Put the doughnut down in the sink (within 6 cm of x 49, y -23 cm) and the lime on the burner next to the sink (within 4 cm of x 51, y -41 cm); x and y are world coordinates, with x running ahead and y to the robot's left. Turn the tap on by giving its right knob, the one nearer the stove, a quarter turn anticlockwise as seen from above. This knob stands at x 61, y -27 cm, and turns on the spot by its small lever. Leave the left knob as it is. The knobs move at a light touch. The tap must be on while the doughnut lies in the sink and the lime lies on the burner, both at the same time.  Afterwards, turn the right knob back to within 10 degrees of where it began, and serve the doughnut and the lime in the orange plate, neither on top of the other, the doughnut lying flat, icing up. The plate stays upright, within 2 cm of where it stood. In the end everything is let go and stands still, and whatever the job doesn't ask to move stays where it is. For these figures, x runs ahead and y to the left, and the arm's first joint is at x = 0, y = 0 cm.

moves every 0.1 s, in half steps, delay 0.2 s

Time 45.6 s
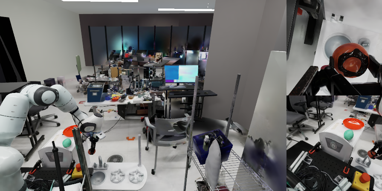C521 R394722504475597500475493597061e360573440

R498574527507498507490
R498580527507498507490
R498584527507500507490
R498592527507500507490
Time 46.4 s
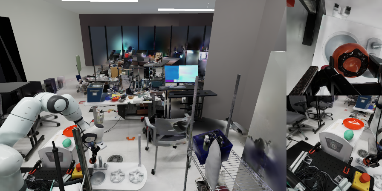C521 R394747504475597499475495597061e366590451

R495582527508500509490
R497590525508500509490
R495578527508500509490
R495586527510500507490
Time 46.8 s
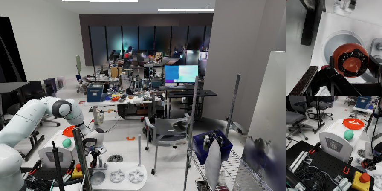C521 R393756503475597499475494597061e369597454

R495590527510500507490
R494578528510502507490
R494586528508502509490
R494592528508502509490
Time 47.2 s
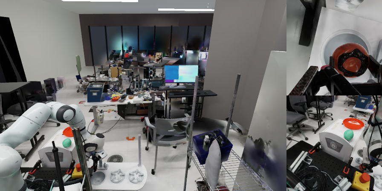C521 R393768503475597499474494596061e371606457

R494580528510502507490
R492586530510502507490
R492592530510502507490
R494580531510502507490
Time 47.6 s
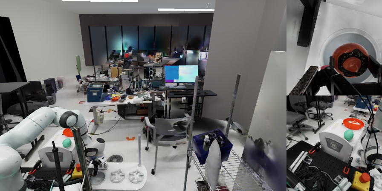C521 R393779503475597499474495596061e373617459

R496584534510502507490
R498582538510502507490
R499578540510502507490
R498560535510502507490
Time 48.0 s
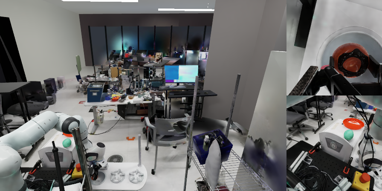C521 R392791504475597499473495596061e373627459

R497552531508502509490
R495544530508502509490
R494540528507502507490
R494536525505502509490
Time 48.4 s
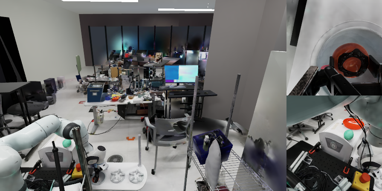C521 R393799505476597500473494596061e373636459

R491526522505502509490
R490524521505502509490
R490522518504502510490
R490522518504502510490
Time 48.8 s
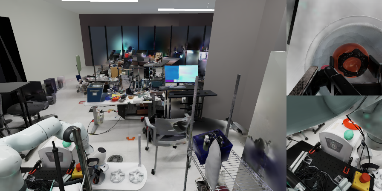C521 R393804506476597501473493596061e373642459

R488524517504502510490
R488522517504502510490
R487518515504502510490
R487512515504502510490
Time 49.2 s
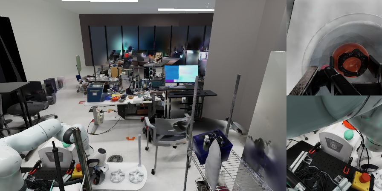C521 R394806507476597501473492596061e372644458

R487506515504502510490
R488506514504502510490
R488504514503502511490
R488504514503502511490
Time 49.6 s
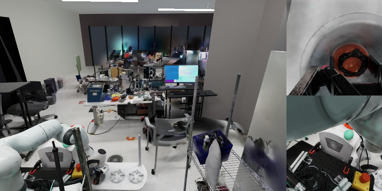C521 R393807507476597501473492596061e372646458

R491504511503504509490
R497502508503502506490
R499502504
hold
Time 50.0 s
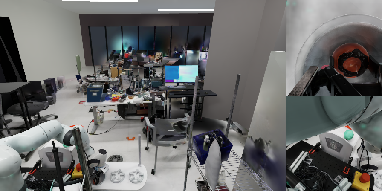C521 R392807508473596502474491596061e373647458

hold
hold
hold
hold
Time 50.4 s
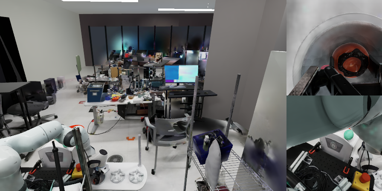C521 R392808509472596503475490596061e374648457

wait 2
R500498497500500500514
R500498497500500500512
R500498497500500500512
R500498497500500500506
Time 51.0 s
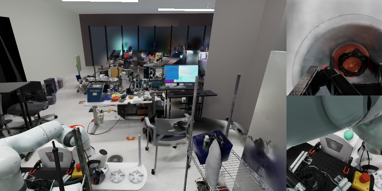C521 R392808509472596503475490596063e374648457

hold
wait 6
R500470494
R499440490
R497398486
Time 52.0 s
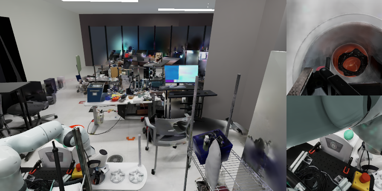C521 R392808509472596503474490596072e374645457

R498362483
R493336481500502500516
R491324479500502500516
R489320477500502500514
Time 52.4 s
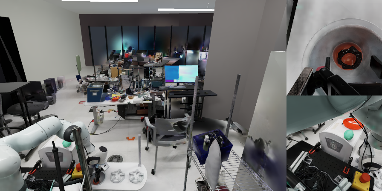C521 R393794508472596503474490596074e375633458

R488322476500502500505
R488324476
R491326476
R492332477499490496500
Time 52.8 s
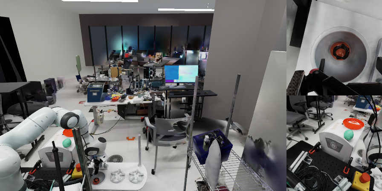C521 R393774508472596504474489596088e375613456

R496336479500478492500
R496342479500464486500
R495346480500456483500
R495348483500452483500
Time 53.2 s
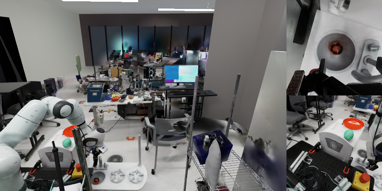C521 R394751507474596504468488594088e370593451

R496350484502450482500
R497350486502450482500
R497352486502450482500
R492356486503452483500
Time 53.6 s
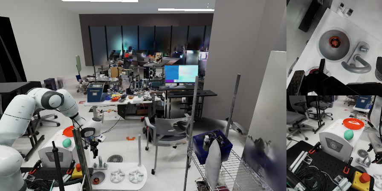C521 R394730506482598500445490583088e362577443

R485362487505452482500
R472372485505450482500
R464380485505450482500
R444384485503458486500
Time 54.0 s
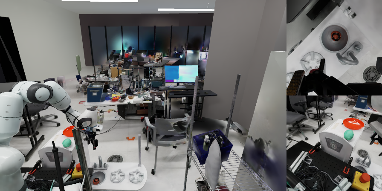C521 R393708506492600499423494563088e354564432

R431386483503466489500
R407392481503478492500
R391398479503488494500
R387418481
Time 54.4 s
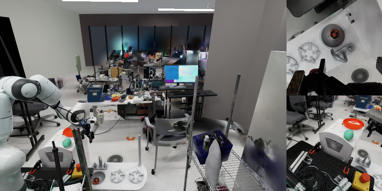C521 R384693504498600499411498546088e346556420

R391436482
R398450484
R431466489
R439474492500506497500
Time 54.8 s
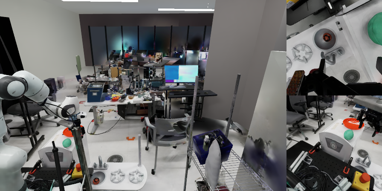C521 R369685502498600500410499543088e341552410

R445478495500506497500
R446480499
R448480500
R455480502
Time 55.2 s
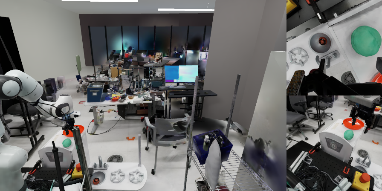C521 R359683500498600499410499543088e339550405

R466480502
R473484504
R476488504
R477492505
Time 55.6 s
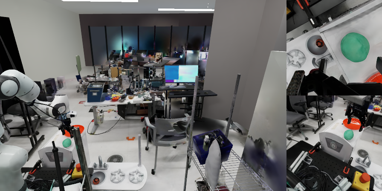C521 R353682499498600499410499543088e337550403

R477494505
R477496508
R481494510
R486492511503504497500
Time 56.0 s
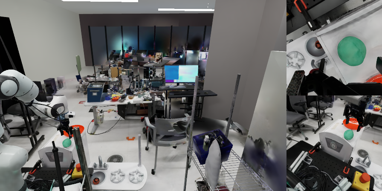C521 R351683498498600499410499544088e337550403

R491490514504504496500
R493488515504504496500
R493488515504504496500
R493488515506504497500
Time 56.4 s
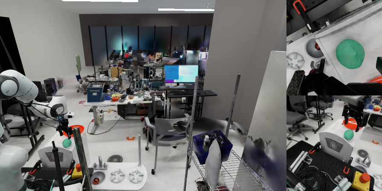C521 R349683497498600498410500544088e337550403

R493488515504504499500
R497492511
R500494508
R504498507
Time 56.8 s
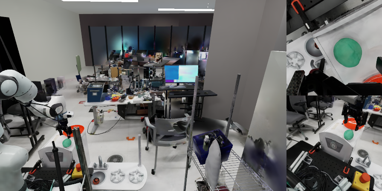C521 R348682498499600499411500545088e336550402

R504500504
R504500504
R503502503
R503502503
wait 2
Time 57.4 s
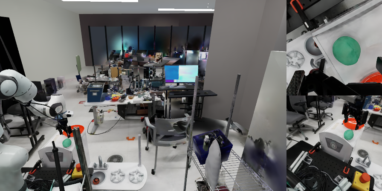C521 R348682499500600500411500546088e336550402

hold
hold
hold
hold
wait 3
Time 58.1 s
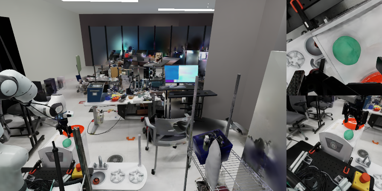C521 R348682499500600500411500546088e337550402

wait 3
R500520500
R499542501
R499560501
R499568501
R499564499
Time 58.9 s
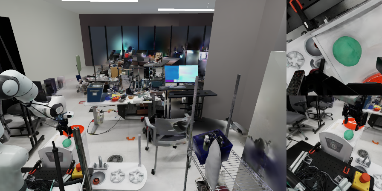C521 R348685500500600499411500546088e337550405

R499548499
R497536497
R497528497
R499524496
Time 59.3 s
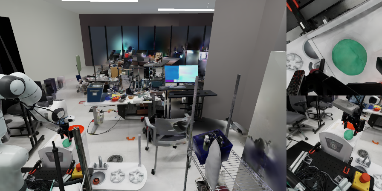C521 R348693500499600499411500545088e337552412

R499522496
R499522496
R499522496
R500522494
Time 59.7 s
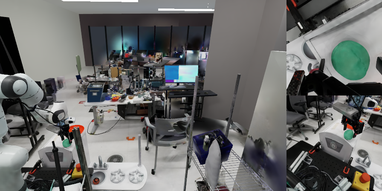C521 R348696500500600499411500545088e338553414

R499516493
R499510493
R497506494
R499502496
